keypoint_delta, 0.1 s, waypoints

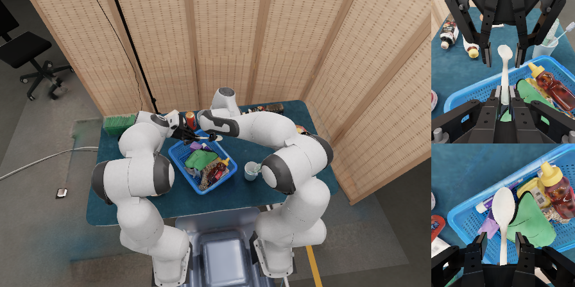R -49 1022 681, -25 97 -2, 12 1 -99, 40. L -119 1024 669, 76 64 9, 12 -1 -99, 9. Camera 1248, -2 85 53, 100 2 0

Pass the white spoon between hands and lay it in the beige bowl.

R500503497500500505502499496 L500499500498500510500500492
